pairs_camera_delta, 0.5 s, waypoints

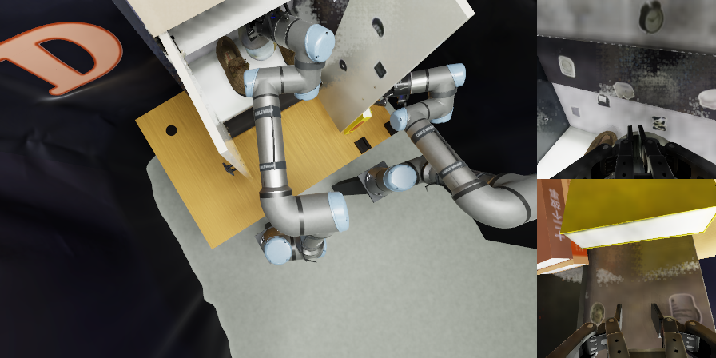R 359 -339 963, -90 4 43, 0 100 -9, 42. L -62 -510 770, -63 -58 52, 69 -73 1, 11. Camera 1288, 0 -8 -100

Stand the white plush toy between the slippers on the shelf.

R: position x=+0 y=+0 z=+0 grip=-1 | L: position x=+0 y=+1 z=+7 rotation rx=+0.1 ry=+0.0 rz=+0.0 grip=-10
